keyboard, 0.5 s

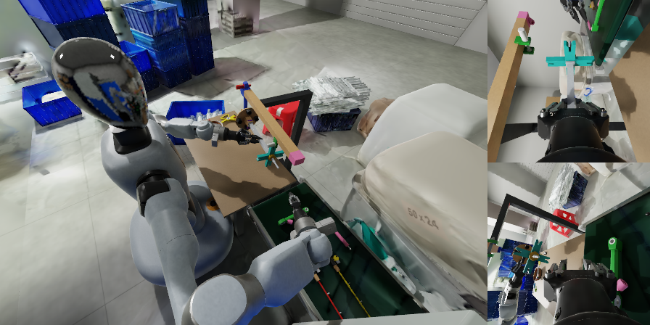R 209 741 432, -1 49 87, 35 82 -46, 40. L 86 687 740, 98 9 -16, -9 100 -3, 18. Camera 1304, 0 76 65, 100 0 0

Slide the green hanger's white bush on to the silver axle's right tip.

R> d18 f15 s49 k6 e7 l1 x1 L> x18
